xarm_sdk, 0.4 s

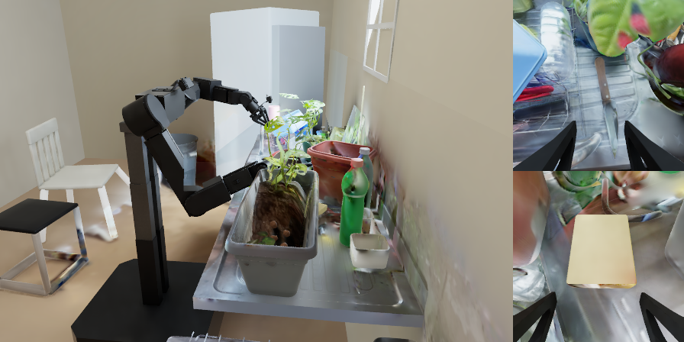R 550 -185 16, 68 -35 -65, -47 -88 -2, 85. L 389 401 172, 66 -5 -75, -7 -100 1, 48. Camera 545 -1481 608, -10 93 -34, 99 11 0
right.set_servo_cartesian([549.8, -185.0, 15.6, -178.1, -49.8, -29.8])
right.set_gripper_position(722)
left.set_servo_cartesian([389.0, 401.4, 171.5, 179.4, -41.4, -3.8])
left.set_gripper_position(407)

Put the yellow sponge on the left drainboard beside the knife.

right.set_servo_cartesian([585.6, -205.9, 13.8, -178.4, -50.8, -29.9])
right.set_gripper_position(723)
left.set_servo_cartesian([389.0, 401.5, 171.4, 179.3, -41.4, -3.7])
left.set_gripper_position(410)
